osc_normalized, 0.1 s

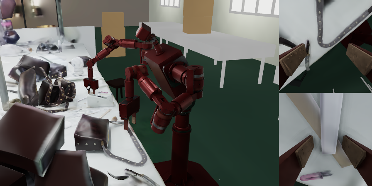R 556 -717 13, 0 0 -100, 63 -77 0, 50. L 489 355 214, 0 0 -100, -70 -71 0, 74. Base. Head -22 60. Camera 821 1576 853, -28 -90 -34, -95 30 0

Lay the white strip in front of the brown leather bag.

[0.003, -0.002, 0.000, 0.001, 0.000, -0.006, -0.34, 0.000, 0.000, 0.000, 0.000, 0.000, 0.000, -1.00, 0.000, 0.000, 0.000, 0.000, 0.000]
